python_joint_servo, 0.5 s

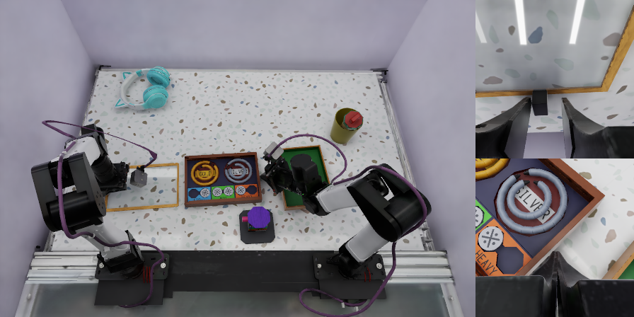R joints 34 92 21 43 -15 -7, 278 -71 29, 56 68 -47, 77 -64 -1, 0. L joints 20 94 51 -49 -1 106, 235 427 19, -4 0 -100, -100 -6 4, 34. Camera -170 24 964, 48 -1 -88, 0 -100 1
right.servo_j([0.586, 1.614, 0.367, 0.751, -0.259, -0.124])
right.gripper.move(0.000)
left.servo_j([0.345, 1.641, 0.893, -0.848, -0.009, 1.853])
left.gripper.move(0.034)

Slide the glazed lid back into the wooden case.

right.servo_j([0.605, 1.631, 0.360, 0.795, -0.228, -0.107])
left.servo_j([0.344, 1.641, 0.889, -0.817, -0.008, 1.844])
left.gripper.move(0.036)
